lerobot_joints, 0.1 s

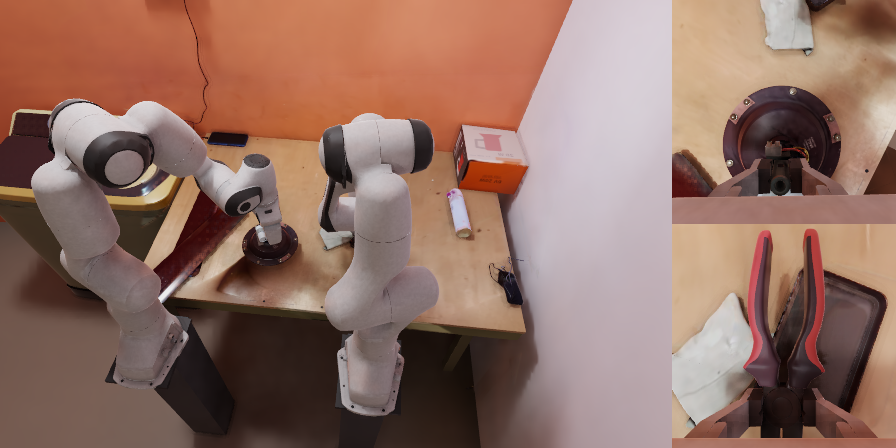R joints 22 15 -12 -154 6 171 58, 403 -254 53, 3 -3 -100, -14 -99 2, 28. L joints -25 5 -13 -150 3 155 67, 338 39 122, 0 0 -100, -89 -45 0, 14. Camera -473 -244 1138, 64 5 -76, 10 -99 1
{"right_j1.pos": 22.0, "right_j2.pos": 15.2, "right_j3.pos": -11.6, "right_j4.pos": -154.3, "right_j5.pos": 5.8, "right_j6.pos": 170.9, "right_j7.pos": 58.0, "right_grip.pos": 36, "left_j1.pos": -25.3, "left_j2.pos": 4.9, "left_j3.pos": -13.0, "left_j4.pos": -150.4, "left_j5.pos": 2.9, "left_j6.pos": 155.1, "left_j7.pos": 67.3, "left_grip.pos": 18}

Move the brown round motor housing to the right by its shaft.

{"right_j1.pos": 23.8, "right_j2.pos": 16.2, "right_j3.pos": -15.1, "right_j4.pos": -154.6, "right_j5.pos": 8.8, "right_j6.pos": 172.4, "right_j7.pos": 66.6, "right_grip.pos": 0, "left_j1.pos": -25.3, "left_j2.pos": 4.9, "left_j3.pos": -13.0, "left_j4.pos": -150.4, "left_j5.pos": 2.9, "left_j6.pos": 155.1, "left_j7.pos": 67.4, "left_grip.pos": 0}
